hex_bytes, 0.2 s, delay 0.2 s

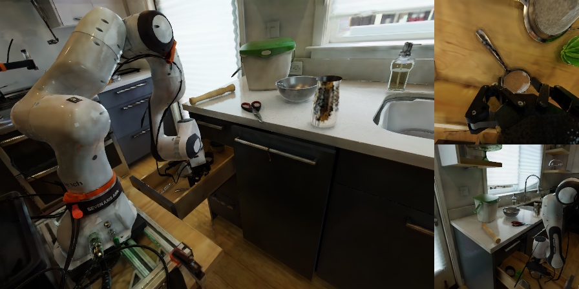R -157 675 781, 5 100 -2, 48 -1 88, 82. Camera 368, -7 50 86, 99 13 0

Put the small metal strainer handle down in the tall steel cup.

7FC7FE7E87F98007F030C
